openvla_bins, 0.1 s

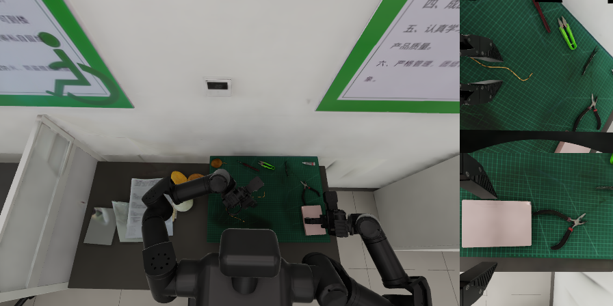R 425 321 1142, -2 23 97, 100 -4 3, 108. L 107 226 1173, 29 19 94, 55 77 -33, 36. Camera 1221, 1 -39 -92

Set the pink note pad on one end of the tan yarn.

127 128 130 128 128 128 255 128 128 128 128 128 128 57
